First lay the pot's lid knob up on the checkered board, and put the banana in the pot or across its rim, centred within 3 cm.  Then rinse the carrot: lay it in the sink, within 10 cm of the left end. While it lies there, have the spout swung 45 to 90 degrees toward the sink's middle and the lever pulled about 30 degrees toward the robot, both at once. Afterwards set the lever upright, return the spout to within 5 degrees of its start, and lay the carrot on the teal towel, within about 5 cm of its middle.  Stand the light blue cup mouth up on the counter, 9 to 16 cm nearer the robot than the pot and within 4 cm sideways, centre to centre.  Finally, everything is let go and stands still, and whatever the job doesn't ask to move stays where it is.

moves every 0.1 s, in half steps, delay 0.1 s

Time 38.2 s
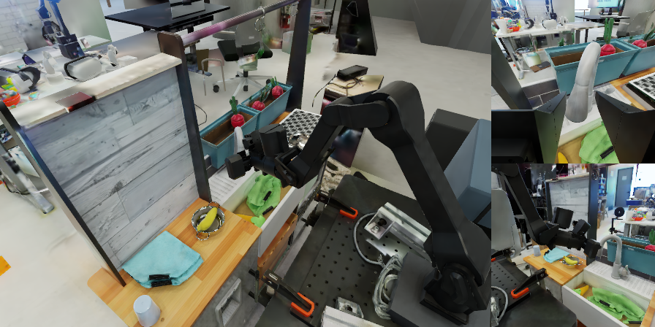C541 R502628409449537578582494556029

R554542565519468478495
R536556583525466479495
R523560586529466481495
R509562574534480490495
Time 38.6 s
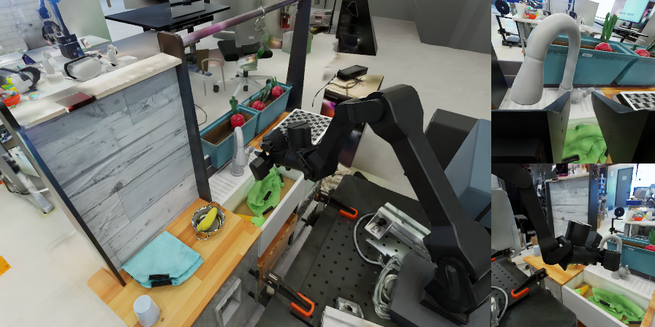C541 R511638423437534570565474571021

R500558561536492499495
R484540544522500503495
R475518537508502501495
R474502531502502500495
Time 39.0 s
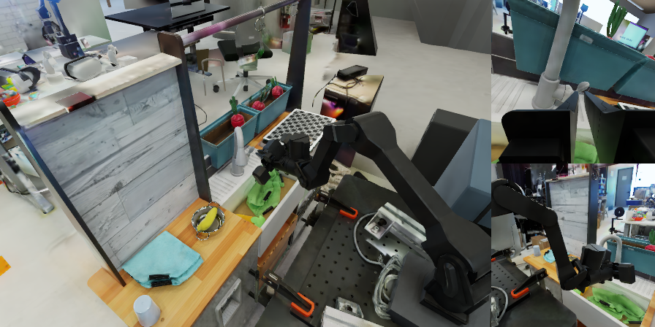C541 R508647433434522572562463569013

R479504526502502500495
R481504522500500500496
R479500522
R485504520
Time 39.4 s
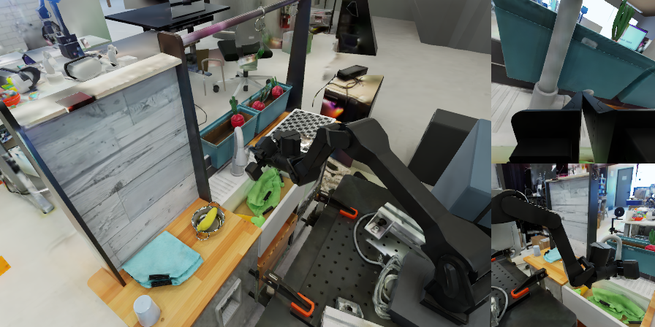C541 R503648438434522572562463569000

R484502518
R493502511500502502508
R498500504
hold
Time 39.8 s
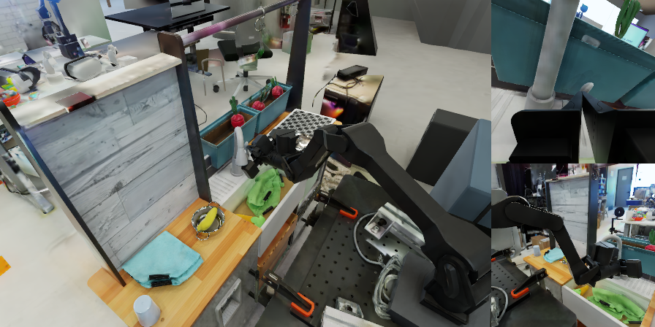C541 R502648440435522572563463568000

hold
hold
R516496486
R530494470498498498500
R532506440477498493500
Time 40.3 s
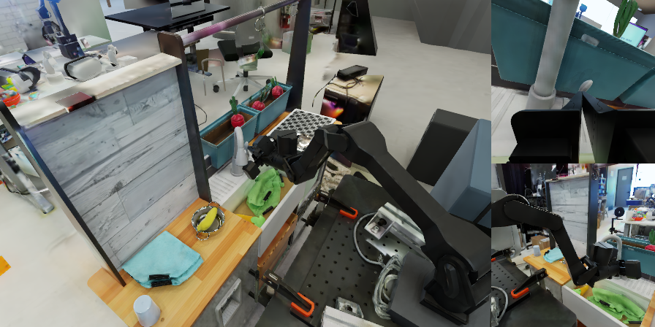C541 R505648437435523572563464568000

R522520418457498487500
R509540400442498483500
R499550397436500482500
R493556396434502484500
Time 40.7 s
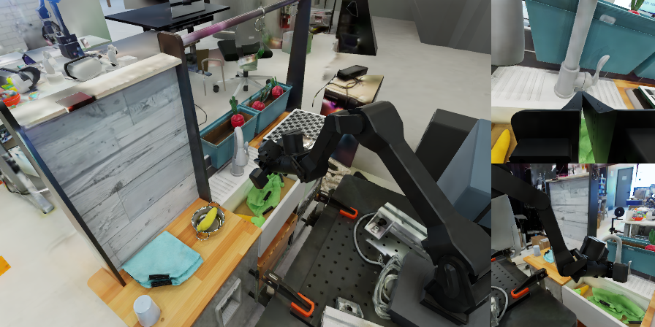C541 R508654419438553558559483579000

R491558396436502484500
R490562400436502484514
R488566404436502484510
R485566428442500483527
